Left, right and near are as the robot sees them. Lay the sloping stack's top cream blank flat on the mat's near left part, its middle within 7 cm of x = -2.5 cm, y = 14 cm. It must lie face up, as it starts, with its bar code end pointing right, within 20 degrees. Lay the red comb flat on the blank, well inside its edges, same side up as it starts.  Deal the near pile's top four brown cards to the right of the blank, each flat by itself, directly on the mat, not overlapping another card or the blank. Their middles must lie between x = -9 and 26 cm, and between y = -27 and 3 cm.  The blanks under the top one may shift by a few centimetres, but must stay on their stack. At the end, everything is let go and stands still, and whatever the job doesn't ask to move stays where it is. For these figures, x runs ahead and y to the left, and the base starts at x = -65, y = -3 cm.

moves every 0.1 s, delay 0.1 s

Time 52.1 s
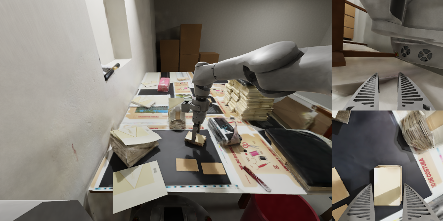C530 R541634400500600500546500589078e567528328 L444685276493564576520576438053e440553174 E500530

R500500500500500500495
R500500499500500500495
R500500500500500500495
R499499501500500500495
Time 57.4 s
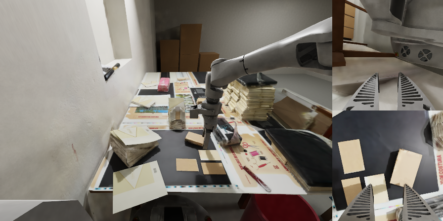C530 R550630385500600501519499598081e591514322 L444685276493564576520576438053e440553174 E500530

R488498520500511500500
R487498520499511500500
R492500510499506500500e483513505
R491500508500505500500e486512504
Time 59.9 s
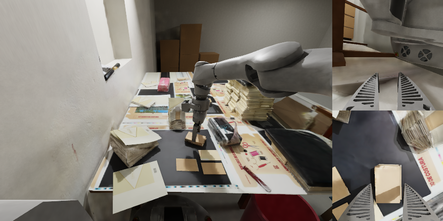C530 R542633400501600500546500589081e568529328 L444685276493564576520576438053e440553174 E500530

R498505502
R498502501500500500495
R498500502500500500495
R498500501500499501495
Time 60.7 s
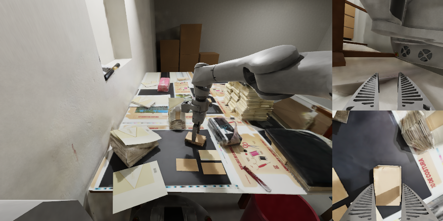C530 R541634401500600500546499589070e567530328 L444685276493564576520576438053e440553174 E500530

R501500500500500500495
R500500500500500500495
R500500500500500500495
R500500500500500500495
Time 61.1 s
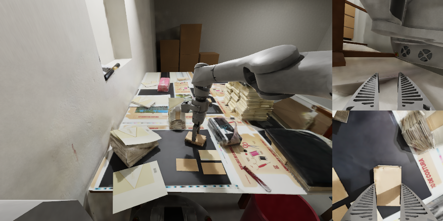C530 R541634401501600501545499589064e567530328 L444685276493564576520576438053e440553174 E500530

R500500500500500500495
R500500500500500500495
R500501500500500500509
hold
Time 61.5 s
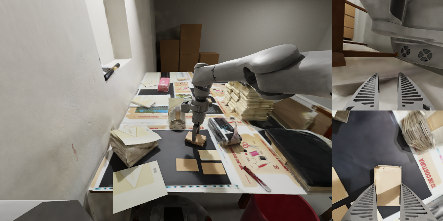C530 R541634401501600500545499589063e567530328 L444685276493564576520576438053e440553174 E500530

hold
hold
R493493492500498500500
R487486485500496500500
R482483478500492500500
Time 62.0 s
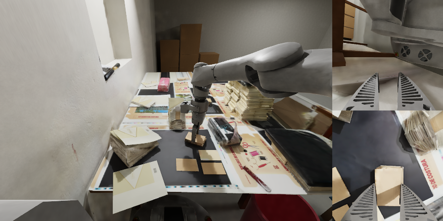C530 R539633398501600500543500590063e569528328 L444685276493564576520576438053e440553174 E500530

R480484477500489500500
R486489483500491500500
R486495485500489500500
R483499481500485500500
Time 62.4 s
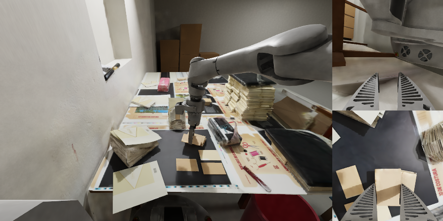C530 R532629390500600500531500595063e574521328 L444685276493564576520576438053e440553174 E500530

R480505479500482500500
R484509482501483500500
R489507489501489500500
R495511495500495500500
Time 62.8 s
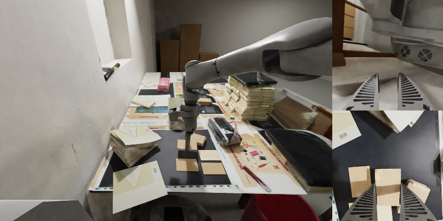C530 R525631382500600500510500600063e576519327 L444685276493564576520576438053e440553174 E500530

R499515499
R499517498500498500500
R499514499
R499511500
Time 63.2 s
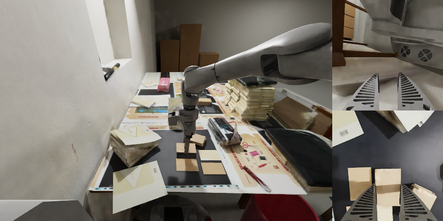C530 R524636381500600500506500600063e576521327 L444685276493564576520576438053e440553174 E500530

R499509500500498500500
R500508500
R500507500
R500507500
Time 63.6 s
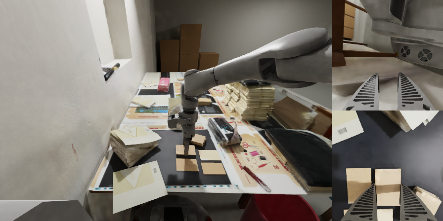C530 R524639380500600500505500600063e575523327 L444685276493564576520576438053e440553174 E500530

R500507500
R500507500
R500504501500499500514
R500502501500499500508
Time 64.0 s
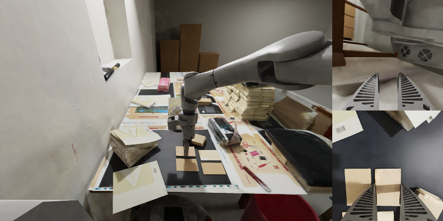C530 R523641380500600500504500600066e575524327 L444685276493564576520576438053e440553174 E500530

hold
hold
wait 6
R509494496500502500500
R519486491500504500500
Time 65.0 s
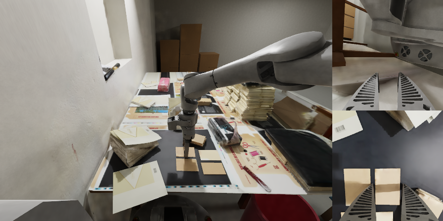C530 R524641380500600500504500600072e576524327 L444685276493564576520576438053e440553174 E500530

R528481489500507500495
R531480488501509500495
R524484491501507500495
R526490490500510500495
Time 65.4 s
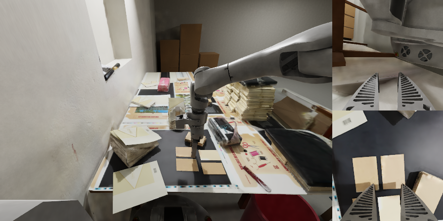C530 R533636374500600500512500599066e586519325 L444685276493564576520576438053e440553174 E500530

R530494488500514500495
R528496489501512499495
R528498487500512499495
R531500484500515500495
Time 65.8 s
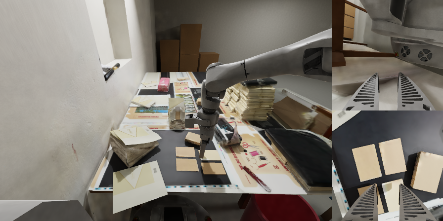C530 R544634370500600501527499596058e595519321 L444685276493564576520576438053e440553174 E500530

R527501488500512500495
R528502486499512500495e519497488
R530500484500515500495e521495485
R525497493501511499495
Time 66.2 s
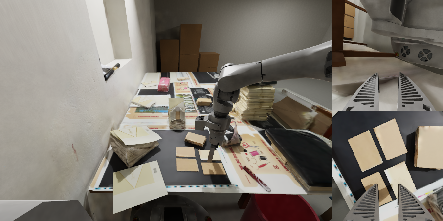C530 R554635364500600500545500590050e603520316 L444685276493564576520576438053e440553174 E500530

R527498491500511499495
R531500485500514500495
R526499488500512500495e518492484
R527500487500512500500e517489484
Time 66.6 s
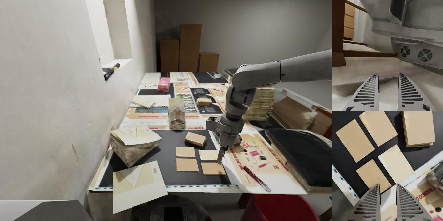C530 R565635358500600500559500580042e611520309 L444685276493564576520576438053e440553174 E500530

R527495493502514500500
R523496493501511500500
R525499490500512500500
R530500484500514500500
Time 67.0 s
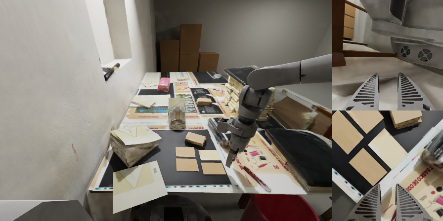C530 R574635354500600500572500569040e618519302 L444685276493564576520576438053e440553174 E500530

R526500487500511500500e514494480
R524499488500511500500e513493480
R521495495502512500500
R523497493501512500500
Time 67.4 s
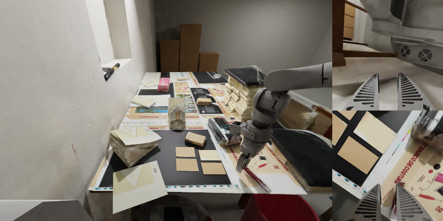C530 R585636348501600500583500556040e623518294 L444685276493564576520576438053e440553174 E500530

R513498495501507501500
R510499495501505500500
R511499494500505500500e504493491
R511499495500506500500e503491492
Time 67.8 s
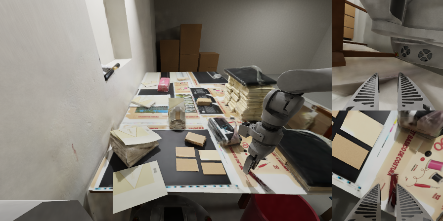C530 R591636345501600500588499547040e626519288 L444685276493564576520576438053e440553174 E500530

R507494503502505501500
R506496502501504500500
R506499499
R506499498500502500500
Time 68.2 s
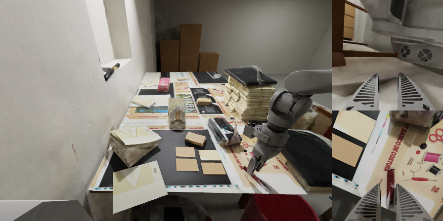C530 R594636344501600500591499541040e628517285 L444685276493564576520576438053e440553174 E500530

R505499497500503500500e501490496
R505499497e501487497
R503494507502502500500
R502496504
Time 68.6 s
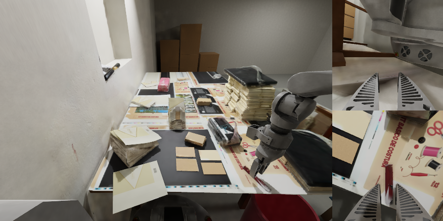C530 R597636342501600499592499539040e628515284 L444685276493564576520576438053e440553174 E500530

R501498501
Re500494500
Re500494501
R498497504
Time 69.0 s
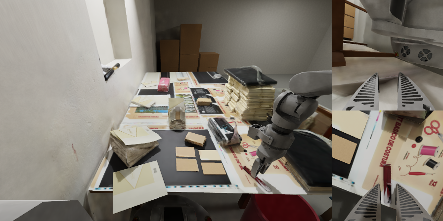C530 R598636342501600500593499537040e628514283 L444685276493564576520576438053e440553174 E500530

R498498502
hold
hold
hold
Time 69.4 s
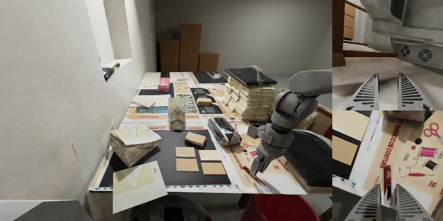C530 R597636343501600500593499537040e628514284 L444685276493564576520576438053e440553174 E500530

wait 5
R500506499
R500509499
R501511498
R501509498
R501508498
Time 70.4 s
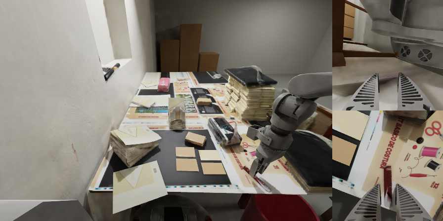C530 R597638342501600501593499537040e628514284 L444685276493564576520576438053e440553174 E500530

R501507498e499496502
R501507498e499495502
R500504503
R500504502
